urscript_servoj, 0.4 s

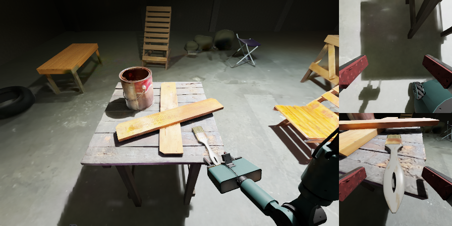R joints 30 94 92 106 -11 -76 -5, 660 -196 20, 85 26 -47, 29 -96 -1, 86. L joints -84 -89 105 -104 19 46 -21, 467 410 -307, 44 1 -90, -2 -100 -2, 86. Base. Camera 346 -2 553, 74 -1 -67, 0 -100 0
servoj([0.5266, 1.6434, 1.6049, 1.8519, -0.1863, -1.3273, -0.0822]) # right
rq_move(0) # right
servoj([-1.4612, -1.5529, 1.8404, -1.8141, 0.3296, 0.7948, -0.3594]) # left
rq_move(0) # left
set_base([0.000, 0.000, 0.0000])

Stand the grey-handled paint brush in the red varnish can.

servoj([0.5174, 1.6442, 1.5994, 1.8424, -0.1937, -1.3265, -0.0793]) # right
rq_move(76) # right
set_base([0.000, 0.000, -0.0001])
